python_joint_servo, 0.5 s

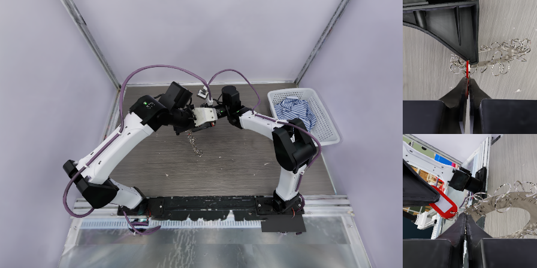R joints 31 110 74 20 -76 41, 277 59 221, -30 95 -6, 55 12 -83, 2. L joints -43 86 97 -67 5 40, 258 77 267, 34 -45 -83, -94 -18 -29, 4. Camera -112 15 856, 49 2 -87, 0 -100 -3
right.servo_j([0.537, 1.916, 1.294, 0.345, -1.328, 0.707])
right.gripper.move(0.002)
left.servo_j([-0.742, 1.498, 1.685, -1.167, 0.093, 0.693])
left.gripper.move(0.004)

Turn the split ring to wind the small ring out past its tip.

right.servo_j([0.531, 1.905, 1.281, 0.360, -1.303, 0.713])
right.gripper.move(0.000)
left.servo_j([-0.666, 1.548, 1.768, -1.221, 0.147, 0.365])
left.gripper.move(0.000)
